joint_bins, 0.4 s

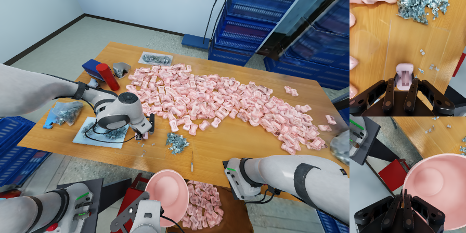R joints -8 -35 104 -126 48 129 34, -93 72 130, -3 7 -100, 53 -85 -7, 7. L joints 11 27 -56 -137 32 141 23, 295 126 29, -13 5 -99, -99 6 13, 44. Camera 81 -13 699, 44 -14 -89, -14 -99 8

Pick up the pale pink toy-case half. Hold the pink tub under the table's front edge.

94 117 170 158 128 126 65 0 129 128 127 127 131 129 126 11
